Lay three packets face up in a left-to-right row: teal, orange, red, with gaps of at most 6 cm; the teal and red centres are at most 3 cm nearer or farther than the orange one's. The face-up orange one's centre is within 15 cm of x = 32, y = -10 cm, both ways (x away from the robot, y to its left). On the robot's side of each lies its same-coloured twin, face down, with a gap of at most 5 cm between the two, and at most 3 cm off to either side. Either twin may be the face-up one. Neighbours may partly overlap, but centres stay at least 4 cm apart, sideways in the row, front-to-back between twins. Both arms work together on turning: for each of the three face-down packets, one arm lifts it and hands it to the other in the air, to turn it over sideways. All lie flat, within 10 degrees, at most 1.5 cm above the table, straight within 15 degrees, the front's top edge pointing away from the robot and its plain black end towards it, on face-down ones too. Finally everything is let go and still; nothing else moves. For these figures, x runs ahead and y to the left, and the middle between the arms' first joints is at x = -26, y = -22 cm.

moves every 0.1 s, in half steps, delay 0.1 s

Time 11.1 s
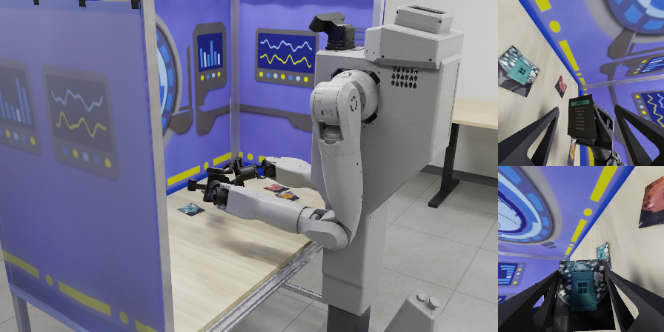C521 R467697730403521491518595525074e615690684 L460690713470509595513402513089e573689611

R453462539470504523500e456494531 L516494576522508479500e463502504
R458458519476502522500e471494538 L510498548512506492500
R467468515483500515500 L493506519503498496500
R483480519490500509500 L505504519e476506472
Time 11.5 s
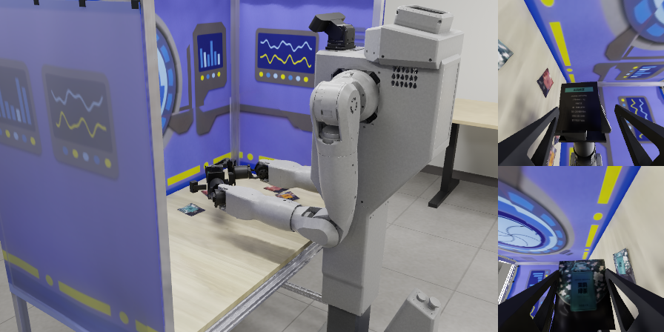C521 R459692736401505490504600503074e608689687 L462689725474499597501400499089e568689614

R489484514495502507500 L509502516e469508456
R493484505e503500519 L506506503
R494484501e507500519 L484510487
R498488500 L491504494
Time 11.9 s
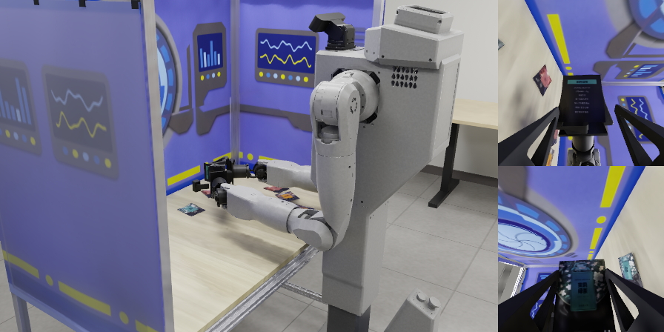C521 R457691738400501491501600498074e606689689 L464690727475499597500400499089e565689610

R499488504
R497488504
R497488504
R497490504
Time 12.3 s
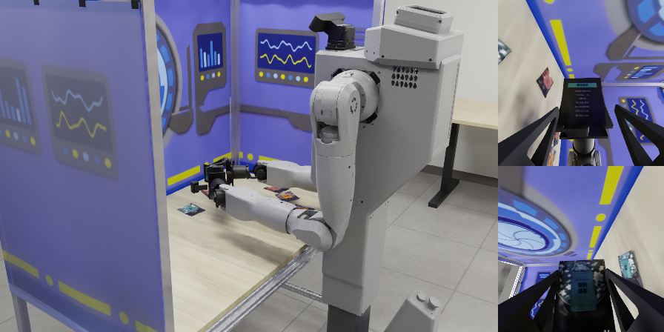C521 R457692738401501490501600499074e607689690 L463690727474499597500400499089e565690609

R498492502
R500496500
hold
hold
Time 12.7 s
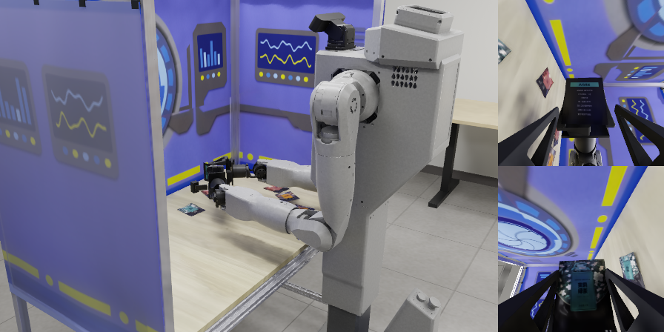C521 R457691738400501490501600499074e607689691 L463690727474499597500400499089e564690609

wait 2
L505502507
L510502512
L513502516e478504472
L515502519e473504467
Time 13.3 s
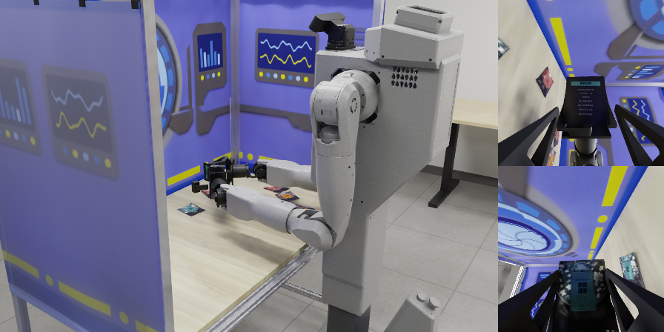C521 R457691738400500490501600499074e607689691 L464690728474500597500400499089e565690610

L507506507
L491508494
L500502502500500500495
L502502502500500500495e478502476
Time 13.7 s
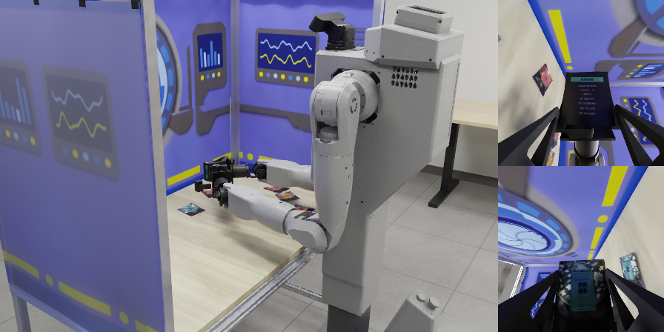C521 R457690738400500490500600499074e607689691 L466691731474500597499400499088e561690606

L500500500500500500491e478502476
L497500495498500502491
L490502490498498502491
L497502495500500502491
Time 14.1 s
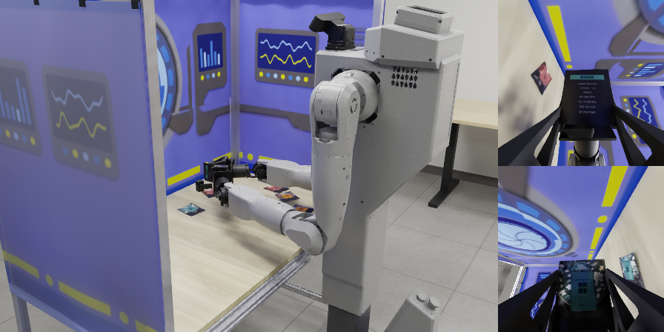C521 R457691738400501491501600499074e607689691 L467691732474499597499400499078e559690604

L497502495500500502492
L498500498500500500493
L498500498500500500494
L498500498500500500495
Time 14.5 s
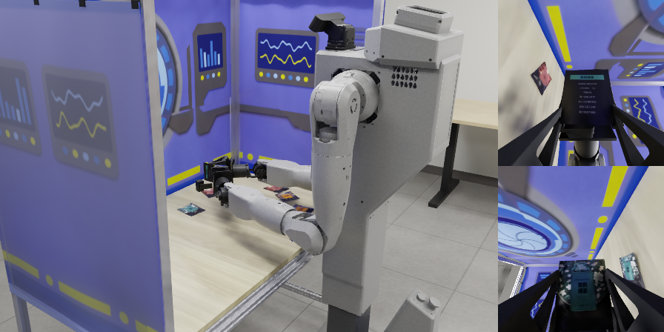C521 R457690738400500491500600500074e607689691 L467691732474499597499400499075e559690604

R500500500500500500516 L498500498500500500505
R500500500500500500516
R498500500500500500511
L504500503
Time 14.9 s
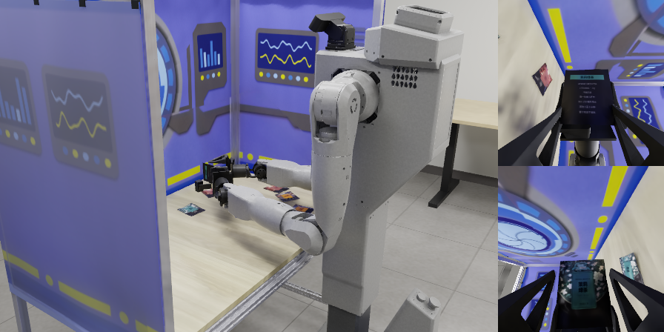C521 R457690738400500491500600500088e607689691 L467691732474499597500400499075e559690603

L503500505
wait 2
R510498512 L494500487498500502500
R523498522 L486502473495500503500
R529508535510502490500 L484512461484500511500
R534516552518506479500 L482516448475500518500
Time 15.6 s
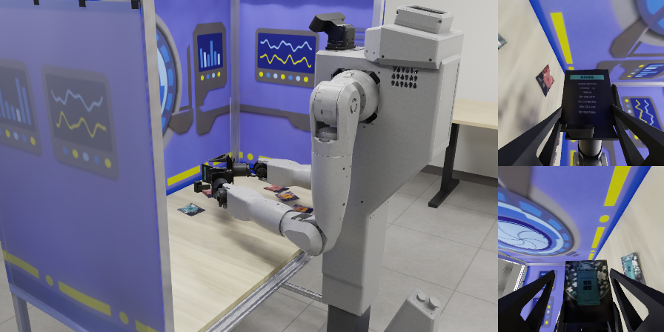C521 R458689740401501490501600500088e607689692 L465692729474502596501400502075e558690601

R521524544527510470500 L487522443465500525500
R504522535532512467500 L492528442459502529500
R492520525532512465500 L494528442456502531500
R482516513532510467500 L493526444459502529500
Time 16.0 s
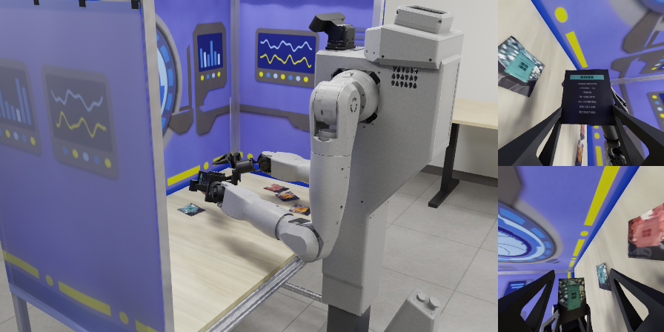C521 R463695749402521499521597516088e611689696 L462696720472519594516404524075e555690592

R479508517534510469500 L493524444459500529500
R481512519532510467500 L493526444459500529500
R484516522532510465500 L495524446459502529500
R484514524534510465500 L495526444459502529500
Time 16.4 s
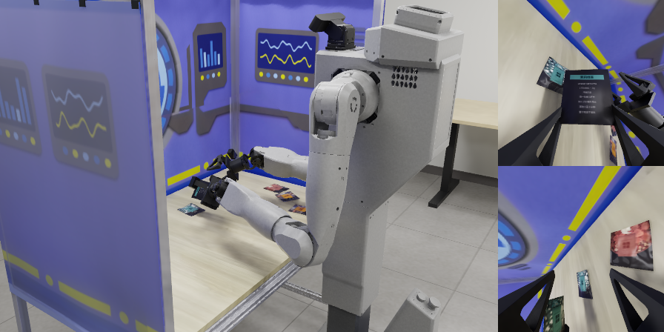C521 R459700751413547515549579536088e605688700 L460702707464543583537425554075e549689579

R482516521534510467500 L493524444459502529500
R482516521532512467500 L495526444457502527500
R482518521532512465500 L495526444457500529500
R482516521532510465500 L495526446459502529500
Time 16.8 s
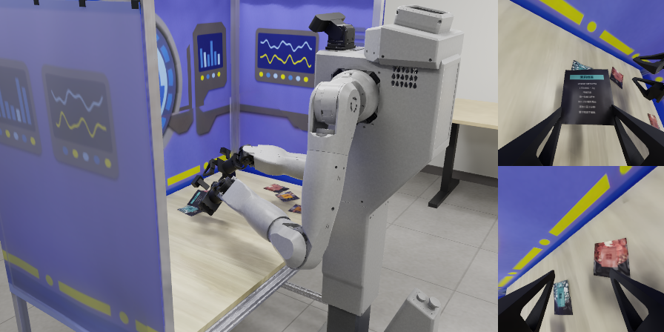C521 R457706756430562535571552548088e598685703 L458707696454557567550454573075e545686571

R477512514532510467500e437482487 L496530451461502526500
R478514512532510467500e433480477 L494534450464502522500e490490474
R477520502525508470500 L495538461470502519500
R483526505523508471500 L497546467475500516500
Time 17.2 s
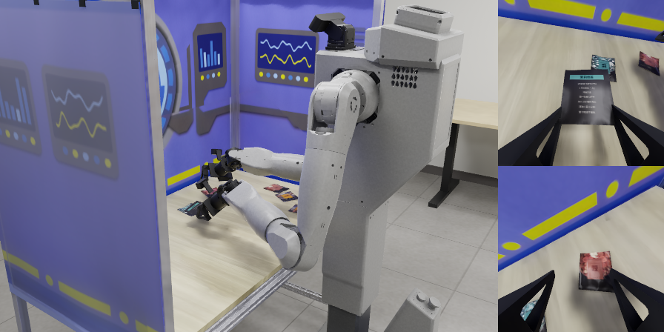C521 R455710761450566556584521550088e587682703 L457713687442563552556485581075e542684565

R494530513520508477500 L502546478482500511500
R499536516517506483500e467490478 L497546481489500506500
R506536513510502491500e485498471 L498532489493500503500
R511542498 L497524491
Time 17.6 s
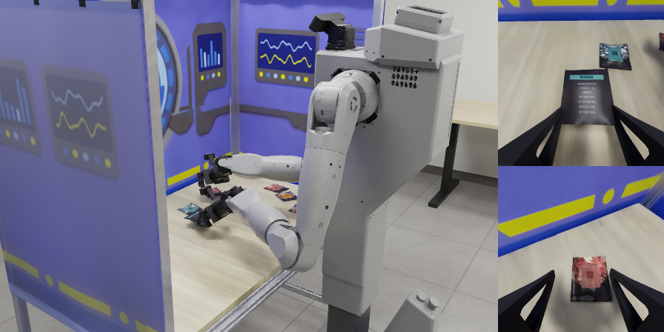C521 R454715765463564568588500548088e580679702 L457720683438564545557498582075e541684563

R515536496 L500518498
R518526503 L500518498
R513512506e503504484 L500518498
R510508510e501502482 L500516498
